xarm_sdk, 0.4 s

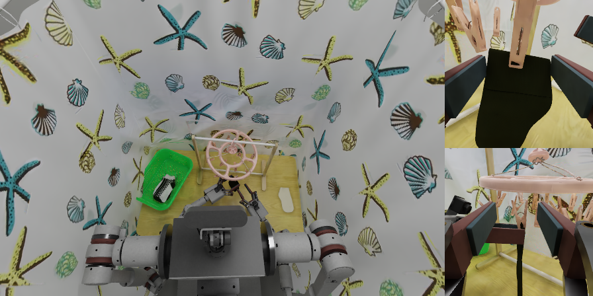R 355 -139 231, 81 53 26, 55 -84 0, 45. L 417 -104 192, 54 -84 -7, -83 -55 11, 66. Camera -95 -10 1450, 50 -2 -86, -2 -100 1
right.set_servo_cartesian([355.4, -138.8, 230.6, -0.2, -75.1, -146.8])
right.set_gripper_position(488)
left.set_servo_cartesian([417.0, -103.6, 192.3, 121.8, -82.9, 1.4])
left.set_gripper_position(713)

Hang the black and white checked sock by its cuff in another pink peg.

right.set_gripper_position(503)
left.set_servo_cartesian([417.4, -103.4, 192.9, 125.4, -82.8, -2.1])
left.set_gripper_position(849)
